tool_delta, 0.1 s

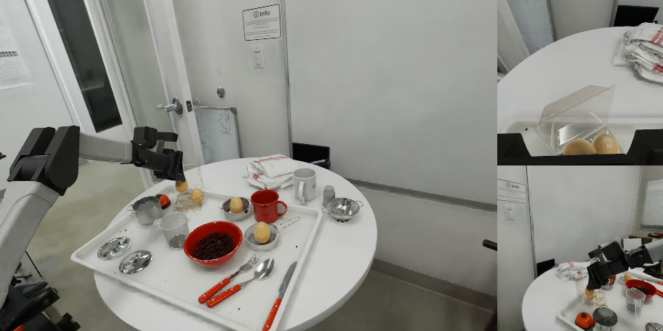R -305 441 865, 34 58 74, 91 0 -42, 34. Camera 560, -5 43 90, 99 12 0

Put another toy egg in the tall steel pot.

R539506447502502499489
